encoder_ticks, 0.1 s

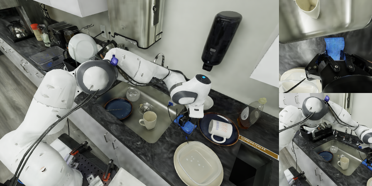R joints 2 47 -42 -90 37 123 56, 591 -364 16, 0 1 -100, 95 -32 0, 54. Camera 35 -391 744, 60 38 -70, 54 -84 0
2071,2587,1566,1018,2467,3452,2684,54

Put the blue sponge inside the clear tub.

2083,2561,1548,1018,2451,3425,2690,13
